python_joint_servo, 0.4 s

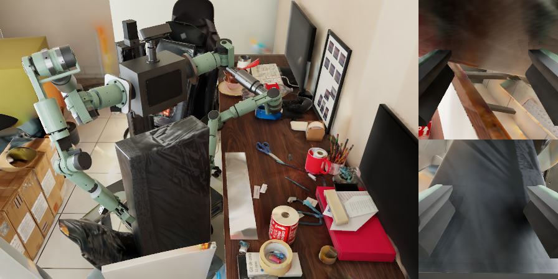R joints 43 52 -96 -102 40 -33 -136, 405 -460 40, 17 47 -87, -98 17 -10, 55. L joints 11 81 14 -109 1 62 -33, 449 -115 35, 57 -69 -45, -57 6 -82, 56. Camera 1262 -826 986, -61 55 -56, 67 74 0
right.servo_j([0.751, 0.915, -1.681, -1.780, 0.705, -0.570, -2.369])
right.gripper.move(0.055)
left.servo_j([0.194, 1.410, 0.237, -1.908, 0.012, 1.087, -0.582])
left.gripper.move(0.056)

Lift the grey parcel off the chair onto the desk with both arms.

right.servo_j([0.780, 0.917, -1.693, -1.780, 0.702, -0.598, -2.362])
left.servo_j([0.171, 1.412, 0.229, -1.923, -0.002, 1.091, -0.567])
left.gripper.move(0.055)
